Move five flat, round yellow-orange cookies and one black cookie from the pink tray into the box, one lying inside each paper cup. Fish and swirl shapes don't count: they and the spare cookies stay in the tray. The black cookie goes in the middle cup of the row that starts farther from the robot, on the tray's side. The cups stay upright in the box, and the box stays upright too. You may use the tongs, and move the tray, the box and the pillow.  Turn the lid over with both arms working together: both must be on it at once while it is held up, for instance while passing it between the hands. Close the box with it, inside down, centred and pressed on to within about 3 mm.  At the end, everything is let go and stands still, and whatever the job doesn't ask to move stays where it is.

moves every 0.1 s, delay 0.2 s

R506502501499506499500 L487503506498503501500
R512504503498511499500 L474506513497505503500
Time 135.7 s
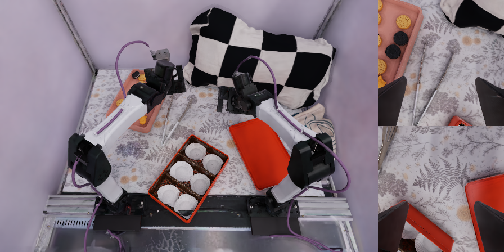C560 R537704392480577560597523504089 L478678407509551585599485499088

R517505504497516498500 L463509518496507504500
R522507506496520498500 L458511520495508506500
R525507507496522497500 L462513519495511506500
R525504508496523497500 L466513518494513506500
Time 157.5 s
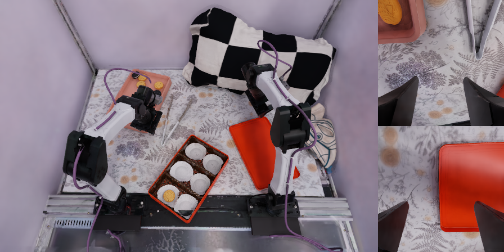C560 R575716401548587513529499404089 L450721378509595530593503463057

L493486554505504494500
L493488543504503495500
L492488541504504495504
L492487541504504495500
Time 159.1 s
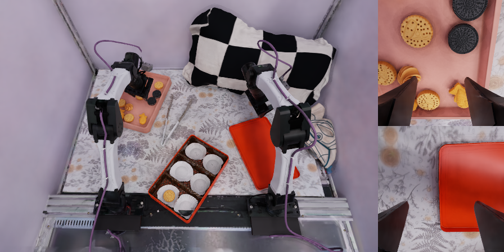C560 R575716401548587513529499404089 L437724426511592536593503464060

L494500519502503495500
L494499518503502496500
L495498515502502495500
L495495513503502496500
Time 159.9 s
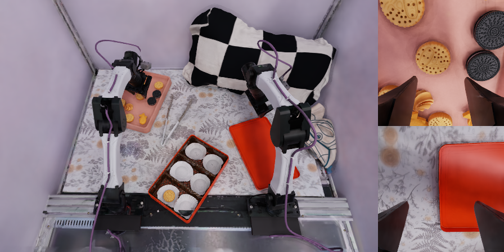C560 R575716401548587513529499404089 L434731435512593535594502465060

L495493509502502495500
L496491507503502495500
L497489507503502495500
L498487505503503496500
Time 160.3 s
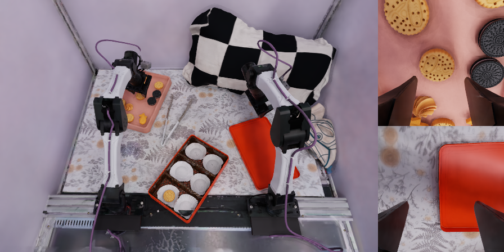C560 R575716401548587513529499404089 L433732437511593535594502465060

L499487505503503496500
L499487505503503496500
L499487506503503496500
L499489505503502496500
L499493503502501497500
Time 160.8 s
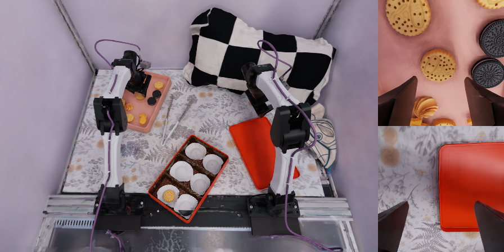C560 R575716401548587513529499404089 L433732437513593536593501464060

hold
hold
L502500499
hold
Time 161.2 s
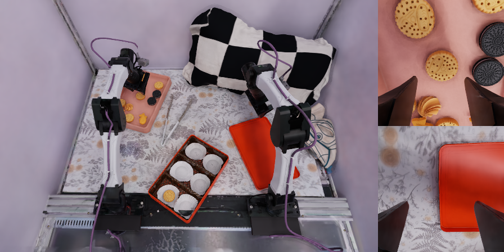C560 R575716401548587513529499404089 L432729439516591538593499463060

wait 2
L500509499
L500518499
L500520500
L500512504503500500500
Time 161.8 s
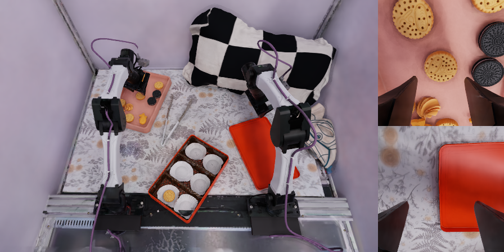C560 R575716401548587513529499404089 L433732438516592536593498463060

L501501509506500500500
L500498510506500500500
L500498508505500500500
L500499507504500500500
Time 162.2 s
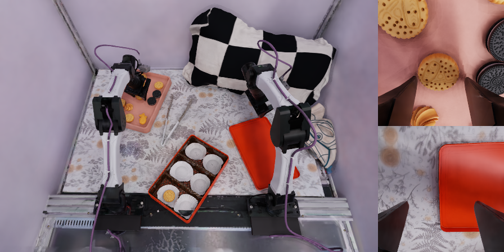C560 R575716401548587513529499404089 L432738436516593534593497463060

L500499505
L500499504
L501499504
L500499503
